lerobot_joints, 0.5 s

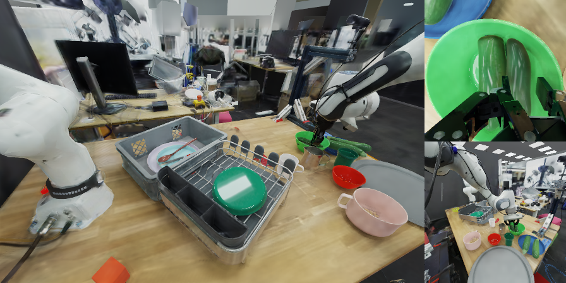R joints -1 49 -8 -93 4 150 -57, 707 -104 63, 12 -8 -99, -74 66 -14, 36. Camera 193 573 520, 80 -25 -55, -28 -96 2
{"j1.pos": -0.6, "j2.pos": 49.0, "j3.pos": -7.8, "j4.pos": -93.3, "j5.pos": 3.6, "j6.pos": 150.1, "j7.pos": -57.0, "grip.pos": 41}

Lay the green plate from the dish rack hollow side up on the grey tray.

{"j1.pos": 0.8, "j2.pos": 39.2, "j3.pos": -7.6, "j4.pos": -100.4, "j5.pos": 6.9, "j6.pos": 147.0, "j7.pos": -54.5, "grip.pos": 80}
